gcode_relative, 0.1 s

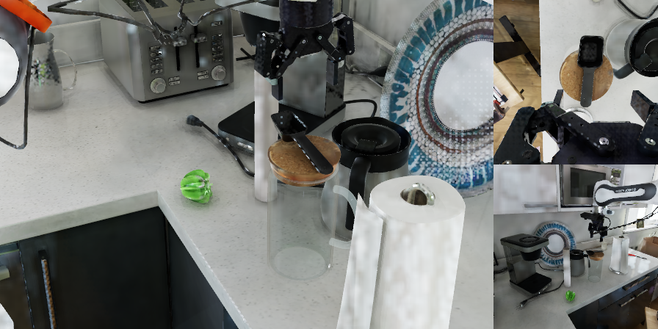R 534 -209 315, 4 0 -100, 86 -50 3, 88. Camera -413 -708 841, 72 46 -52, 53 -85 0

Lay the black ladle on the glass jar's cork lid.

G4 P0
